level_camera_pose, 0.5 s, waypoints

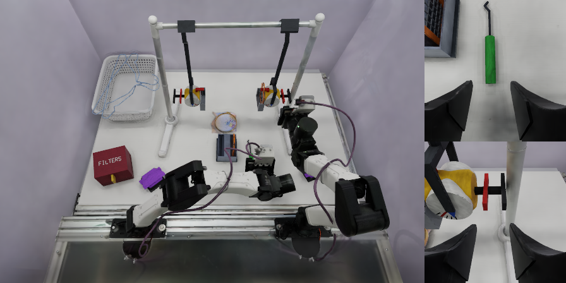R 295 765 582, 0 6 100, 100 -2 0, 44. L 172 893 393, 0 50 87, 100 -1 1, 51. Camera 956, 0 87 50, 100 0 0
R574691395500506600600498500044 L543723348500550587600499501051

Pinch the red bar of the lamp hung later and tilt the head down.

R574692398500507600600498500044 L544723348500550587600498501052
